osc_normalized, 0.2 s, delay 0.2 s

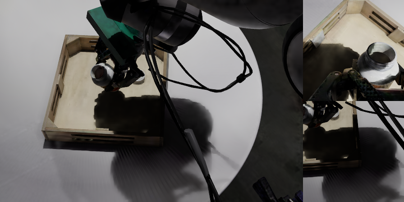R 676 86 88, 13 55 -83, 99 1 16, 56. Camera 160 278 806, 47 -30 -83, -54 -84 0

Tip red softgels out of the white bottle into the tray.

[-0.016, 0.030, 0.007, -0.182, 0.060, 0.410, 0.62]
